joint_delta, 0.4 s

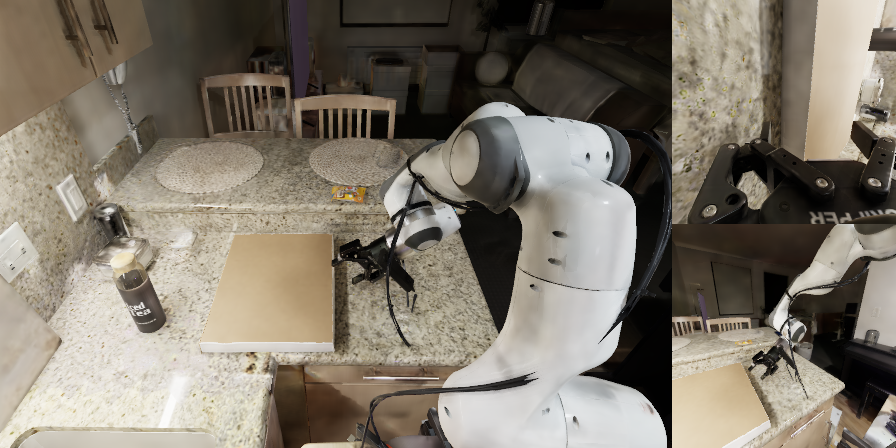R joints -9 25 16 -127 73 133 -53, 527 217 58, 6 78 -62, 0 62 79, 87. Camera -204 271 807, 79 -4 -62, -5 -100 0

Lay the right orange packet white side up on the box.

R471416485546415417426501
